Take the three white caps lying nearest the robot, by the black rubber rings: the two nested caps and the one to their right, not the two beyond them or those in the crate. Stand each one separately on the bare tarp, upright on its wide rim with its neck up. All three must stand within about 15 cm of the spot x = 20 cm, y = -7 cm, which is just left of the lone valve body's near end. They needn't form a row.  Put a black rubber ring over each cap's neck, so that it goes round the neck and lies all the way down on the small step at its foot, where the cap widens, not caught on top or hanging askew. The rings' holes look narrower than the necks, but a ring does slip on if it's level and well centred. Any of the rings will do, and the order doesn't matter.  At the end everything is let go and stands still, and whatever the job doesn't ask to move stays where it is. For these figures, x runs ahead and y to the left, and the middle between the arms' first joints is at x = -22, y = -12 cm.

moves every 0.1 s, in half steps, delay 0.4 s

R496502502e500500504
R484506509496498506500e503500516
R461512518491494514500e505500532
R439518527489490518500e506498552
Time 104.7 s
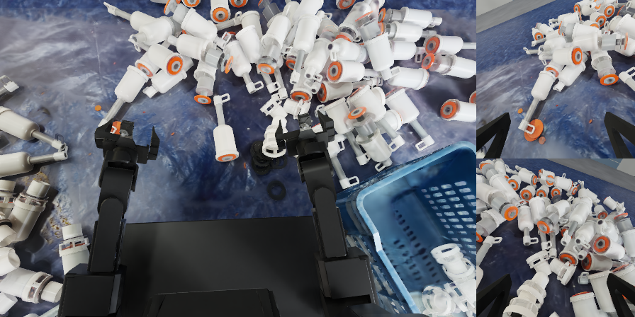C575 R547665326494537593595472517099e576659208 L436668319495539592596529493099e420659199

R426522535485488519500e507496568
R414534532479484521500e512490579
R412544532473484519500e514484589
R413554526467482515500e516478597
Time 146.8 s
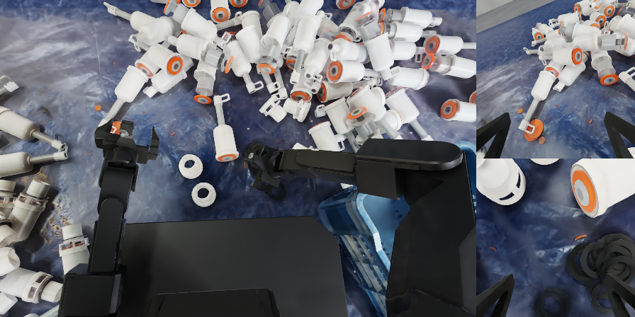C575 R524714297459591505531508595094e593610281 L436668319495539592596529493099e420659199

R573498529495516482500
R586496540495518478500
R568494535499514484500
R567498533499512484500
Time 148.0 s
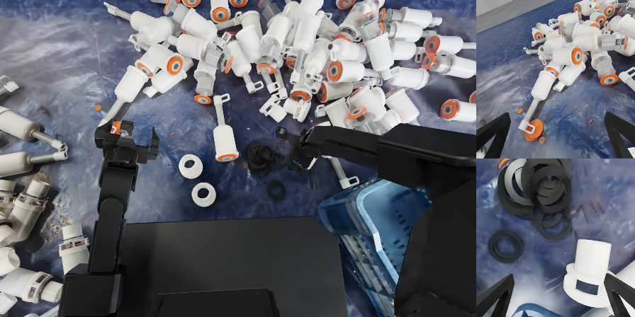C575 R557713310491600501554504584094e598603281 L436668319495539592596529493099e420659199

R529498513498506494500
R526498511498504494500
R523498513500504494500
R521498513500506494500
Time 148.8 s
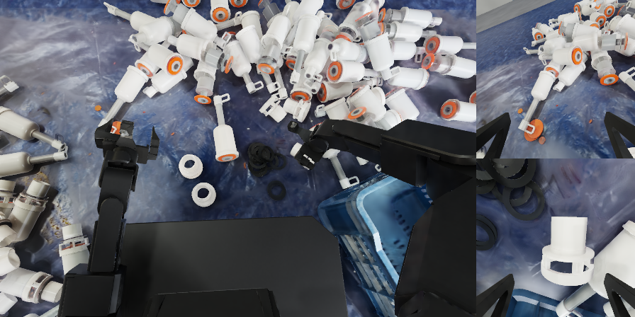C575 R569714314501600498560501580094e598602281 L436668319495539592596529493099e420659199

R504498506
R504498504
R502496504
R502498504
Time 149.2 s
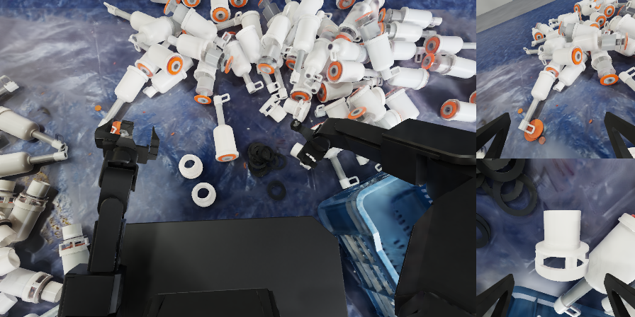C575 R570714314503600498561500579094e598602282 L436668319495539592596529493099e420659199

R500498504
hold
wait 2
R498506502
R498512504
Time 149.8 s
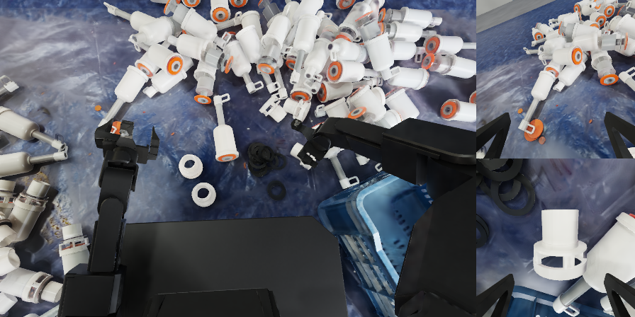C575 R571713315503600498562500579094e597602282 L436668319495539592596529493099e420659199

R498516502
R494520498
R496522496
R496526490
R497528488
R497526488
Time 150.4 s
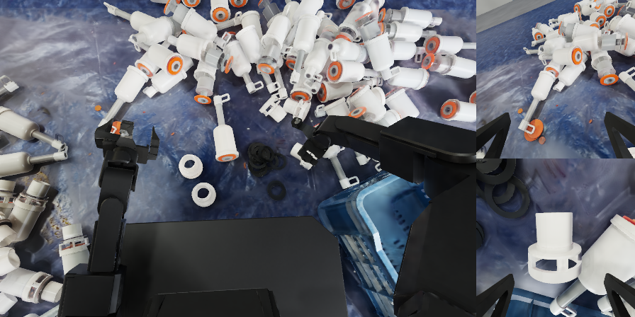C575 R571714317503600499562499579094e596602282 L436668319495539592596529493099e420659199

R496524490
R496524490
R497526488
R497528486
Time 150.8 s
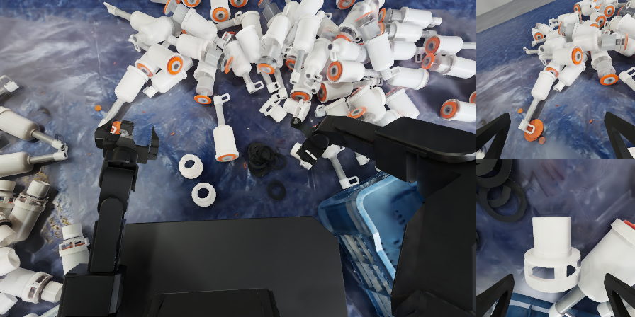C575 R571717318503600499562499579094e594604283 L436668319495539592596529493099e420659199

R499528486
R499526488
R499526488
R497526488
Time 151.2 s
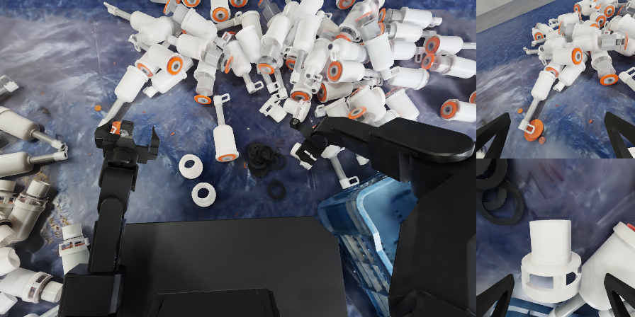C575 R571720318503600499562499578094e592607283 L436668319495539592596529493099e420659199

R497526486
R497526486
R497520486
R499516486
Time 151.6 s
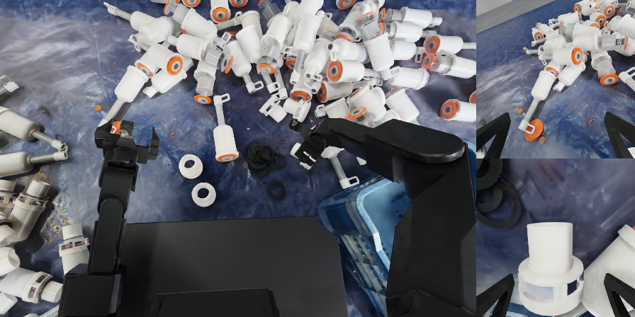C575 R571723318503600499562499578094e590609284 L436668319495539592596529493099e420659199

R497512488
R497510488
R495510486
R493510486
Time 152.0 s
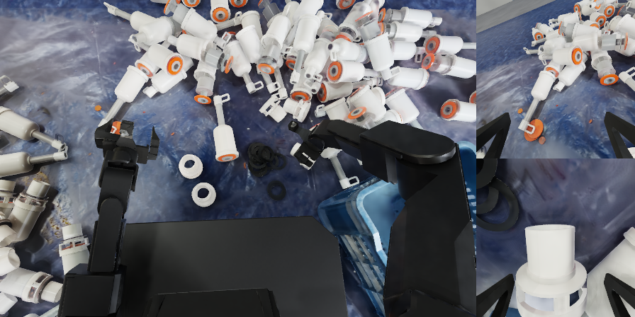C575 R571725318503600499562499578094e588610284 L436668319495539592596529493099e420659199

R495508488
R494504494
hold
hold
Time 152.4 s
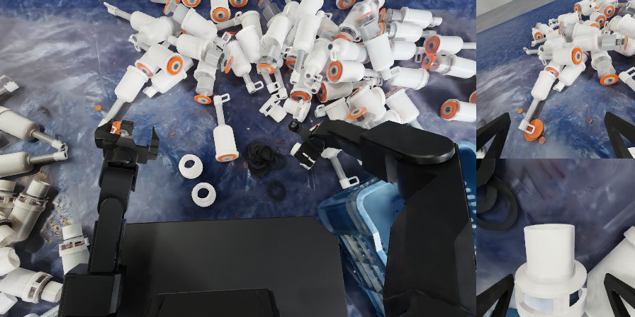C575 R571726317503600498562500578094e588611283 L436668319495539592596529493099e420659199

hold
R498508496
R496516496
R496520494
R504518496
R510508500
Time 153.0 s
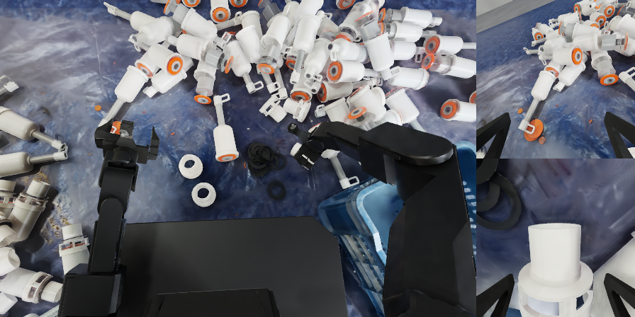C575 R570727317503600498562500579094e587612283 L436668319495539592596529493099e420659199

R512508503502500498495
R508510502502500500495
R506512500500502500495
R506510500
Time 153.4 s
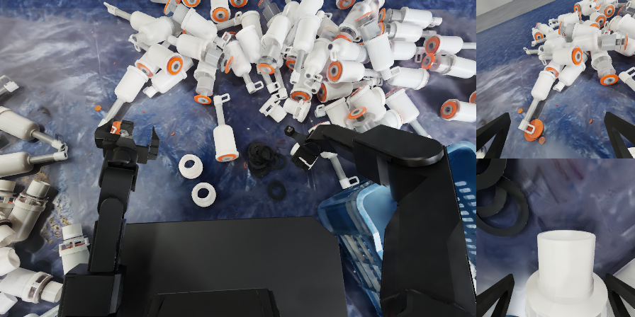C575 R569729316502600498561500579093e585614283 L436668319495539592596529493099e420659199

R506504502500502498495
R506500502500502498495
R506500502500502500495
R506500502500500500495
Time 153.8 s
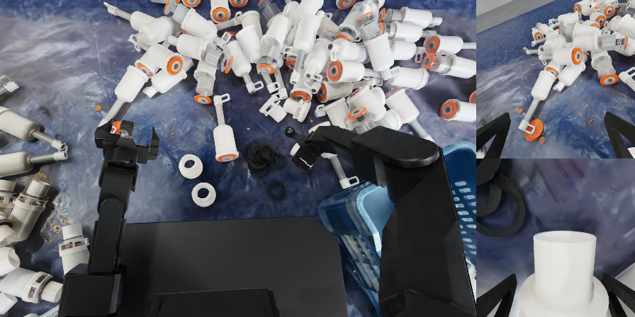C575 R570731315502600498561500579087e585615283 L436668319495539592596529493099e420659199

R506500502500502498495
R504500500500502498495
R500500500500500500495
R498500500500500502495
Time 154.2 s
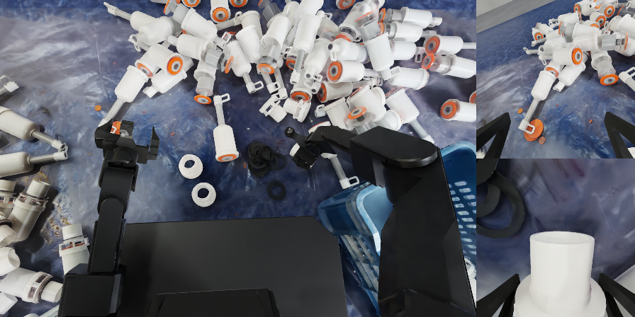C575 R570731316502600498561500579080e584615283 L436668319495539592596529493099e420659199

R500500500500500500509
hold
hold
hold
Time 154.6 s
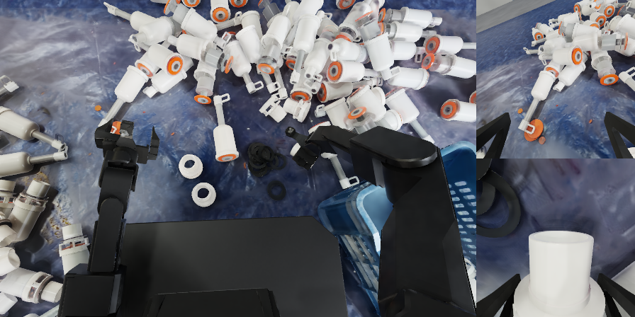C575 R570731316503600498561500579079e584615283 L436668319495539592596529493099e420659199

R500480500
R500460500
R494428498
R508404508504500504500
R488410505505494512500
